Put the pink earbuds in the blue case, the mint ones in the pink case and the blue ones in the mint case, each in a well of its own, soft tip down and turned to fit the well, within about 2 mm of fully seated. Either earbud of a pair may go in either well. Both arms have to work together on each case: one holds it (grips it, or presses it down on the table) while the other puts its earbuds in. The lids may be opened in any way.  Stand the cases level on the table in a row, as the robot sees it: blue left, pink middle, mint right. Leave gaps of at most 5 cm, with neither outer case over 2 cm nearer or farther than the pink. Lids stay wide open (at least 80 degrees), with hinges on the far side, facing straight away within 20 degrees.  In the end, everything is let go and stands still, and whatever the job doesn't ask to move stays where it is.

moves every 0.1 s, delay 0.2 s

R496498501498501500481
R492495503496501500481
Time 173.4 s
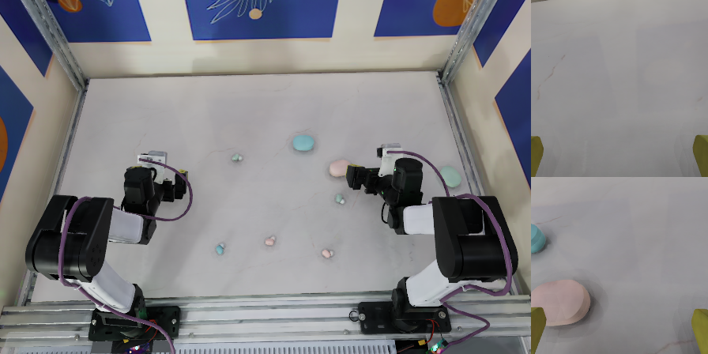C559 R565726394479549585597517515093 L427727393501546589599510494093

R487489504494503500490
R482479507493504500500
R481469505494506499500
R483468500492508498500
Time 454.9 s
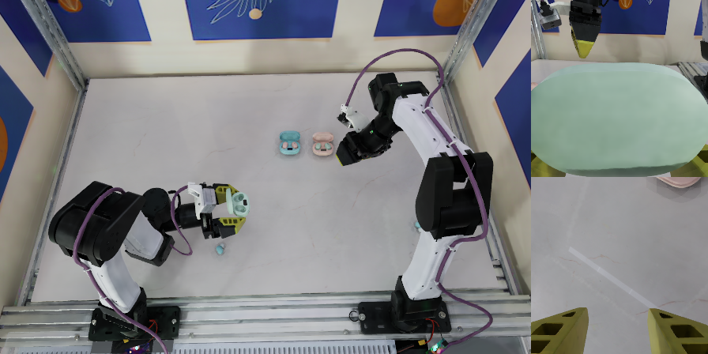C559 R551711386462592499584535541038 L485706354598501517517499402058

R552522472479523489500
R550520468479523489500
R550519465478523490500
R548518462478522490500
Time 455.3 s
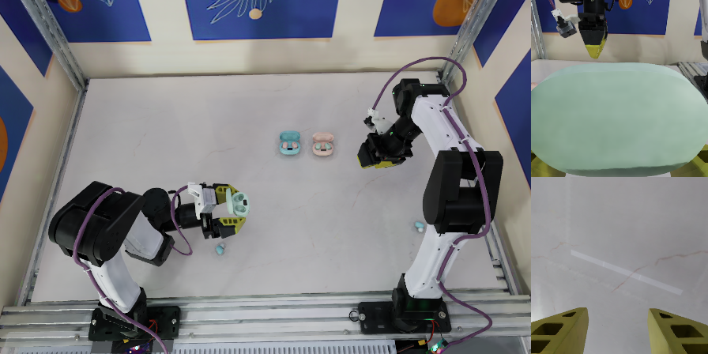C559 R565715384467594494593533515038 L485706354598501517517499402058

R547518460477522490500
R544516457477522491500
R542514456476522491500
R540513453476522492500
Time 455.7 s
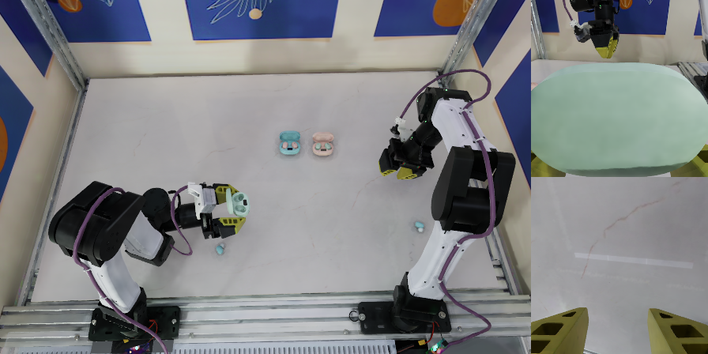C559 R579719379471595489595528488038 L485706354598501517517499402058

R539512451475522492500
R536511448475521493500
R532510448475520493500
R522507454478514495500
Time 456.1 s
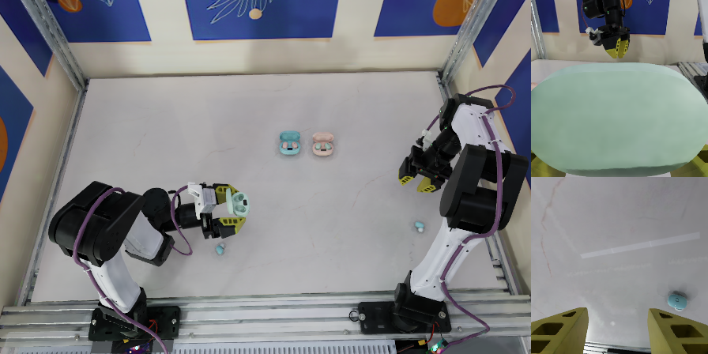C559 R590721372472594482590520462038 L485706354598501517517499402058

R513512459481509496500
R506516463484506498500
R504519465486505498500
R507518470488504498500
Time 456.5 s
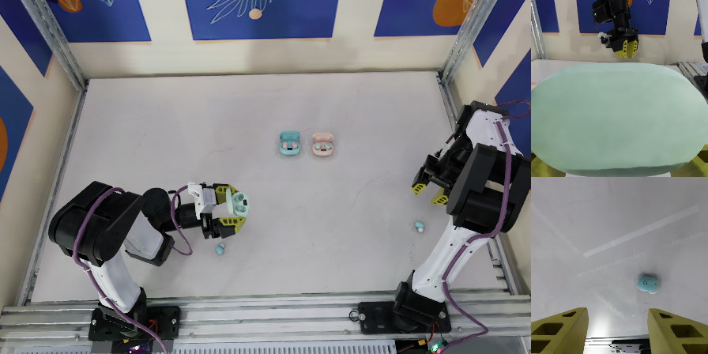C559 R595724365471592475585512449038 L485706354598501517517499402058

R508515477491503497500
R507514481492501497500
R505513481493500497500
R504514481493500497500
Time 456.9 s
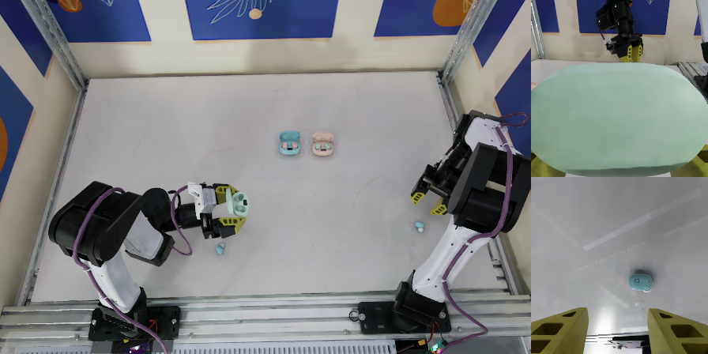C559 R595727362470591472583510445038 L485706354598501517517499402058

R504514480493500498500
R504514481493500498500
R504512481493500498500
R504509481493500498500
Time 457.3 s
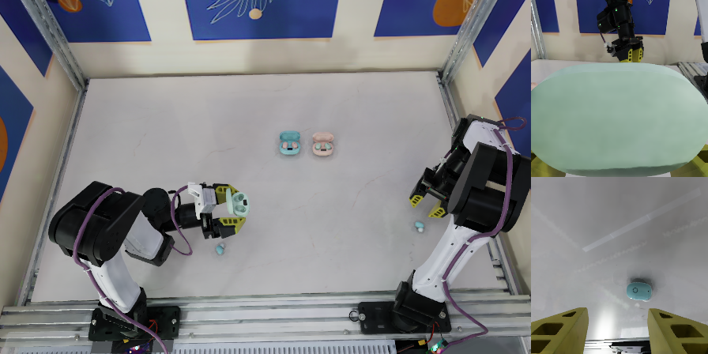C559 R595730361470591472583510445038 L485706354598501517517499402058

R504506482493500498500
R504505482493499498500
R504505482493499498500
R504505481493499498500
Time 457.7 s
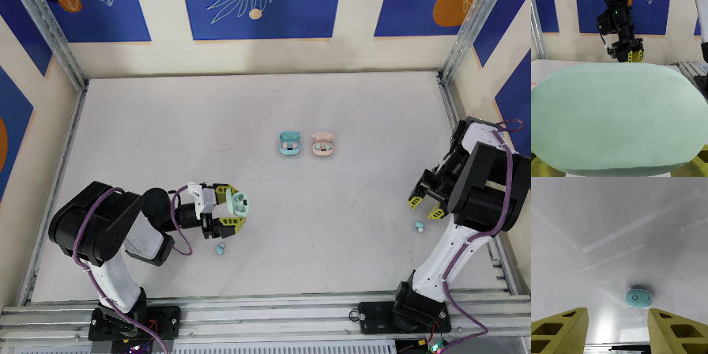C559 R595731361470591472583510445038 L485706354598501517517499402058

R504503484494500498500
R503501489496500499500
R502500494
R500499496
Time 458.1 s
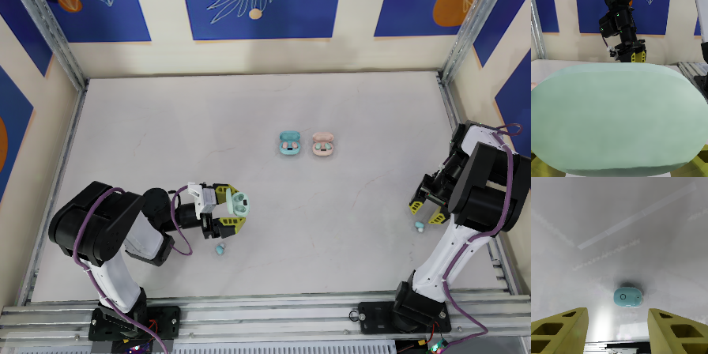C559 R596732357472591468583506445038 L485706354598501517517499402058

R499499497
R498499497
R498499497
R498499498
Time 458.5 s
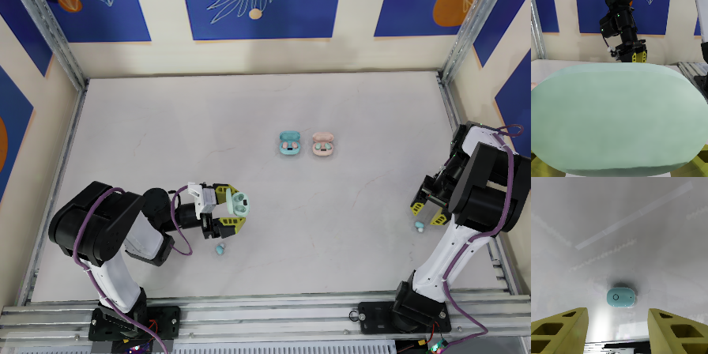C559 R596733357473591467583505445038 L485706354598501517517499402058

R499498499
R499498499
R499498499
hold
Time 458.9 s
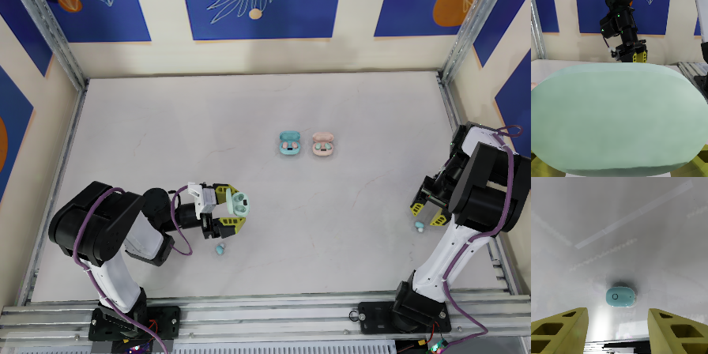C559 R596733357472590467583505445038 L485706354598501517517499402058

hold
hold
hold
hold
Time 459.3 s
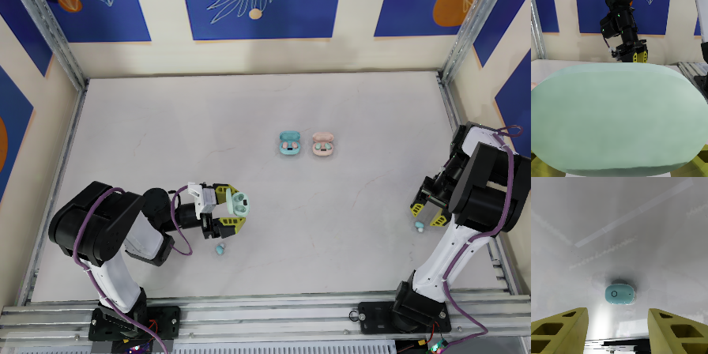C559 R596732356472590466583505445038 L485706354598501517517499402058

R500504501500499500500
R500507500
R499510500500498499500
R499511500
R500513501
R501514503502497499500
R501516504502497499500
R502516504503496499500
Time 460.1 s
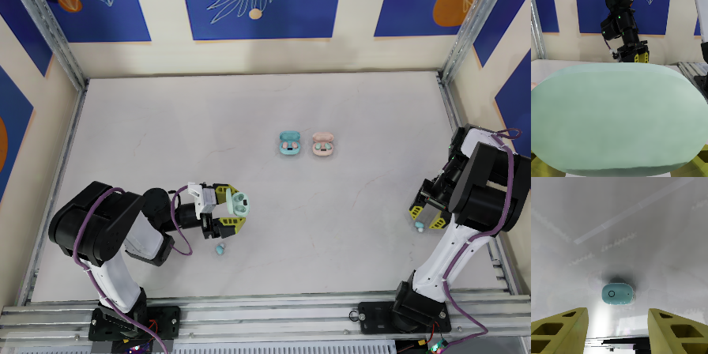C559 R595734354471589464583505445038 L485706354598501517517499402058

R503513505503497498500
R503510506503497498500
R503508506503497498500
R503508506503497498500
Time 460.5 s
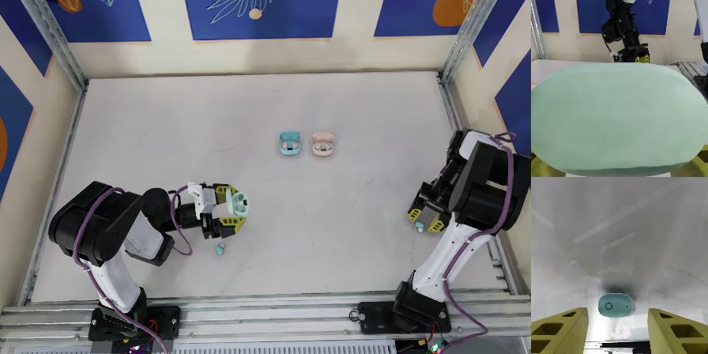C559 R595736354471589464583505445038 L485706354598501517517499402058

R503508506503497498500
R503508505503497498500
R502507504502498499500
R501504503
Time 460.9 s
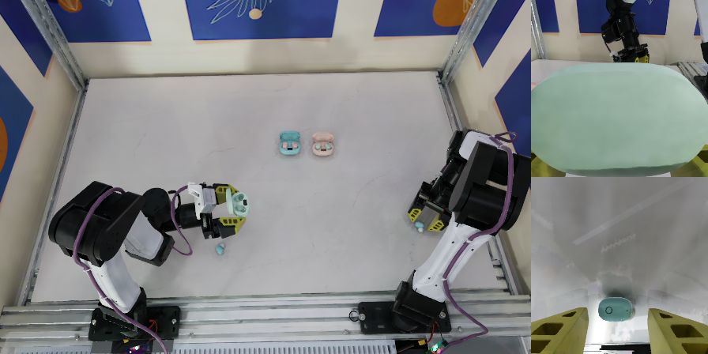C559 R596737355472589465584505446038 L485706354598501517517499402058

R500502502
hold
hold
R500501501501499500495
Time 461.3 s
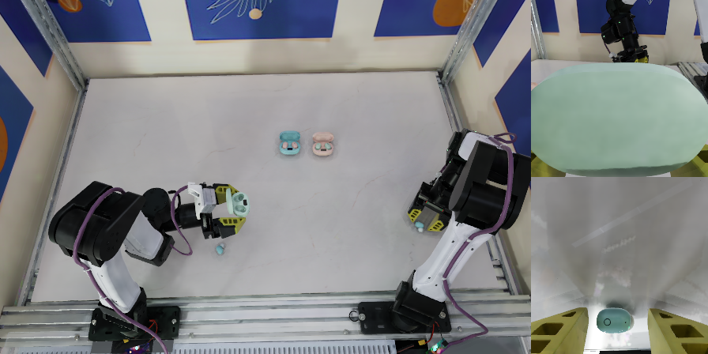C559 R596738355473590465584505446038 L485706354598502517517499402058

R500501501501499500495
R499500502501499500495
R499500502501500500495
R498500502501500500495
R498500502501500500495
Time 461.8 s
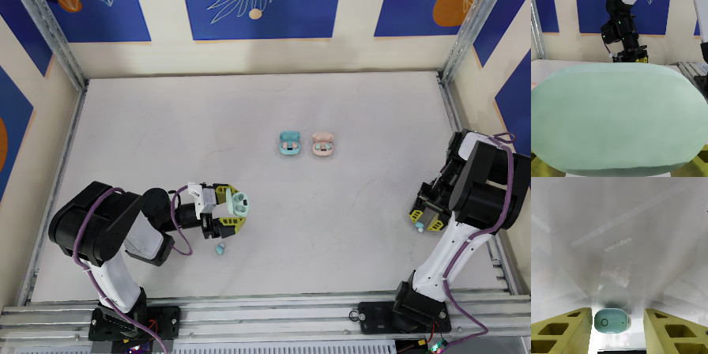C559 R596738355474590465585504447031 L485706354598502517517499402058

R498500502501500501495
R498500502501500501495
R498500502501501501495
R498500502501501501495
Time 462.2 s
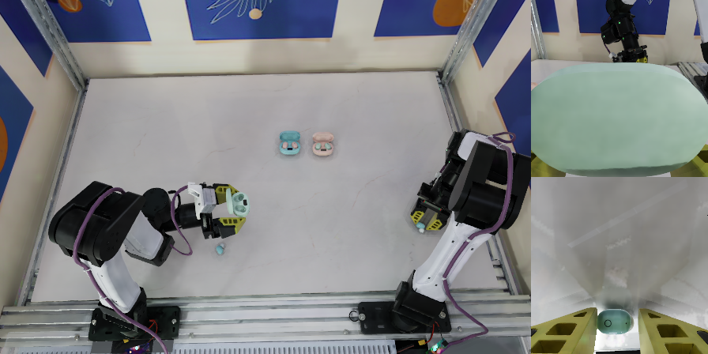C559 R596738355475590464585503448024 L485706354598502517517499402058

R498500502501501501495
R499500502501501501495
R499500502501501501495
R499500502501501501495
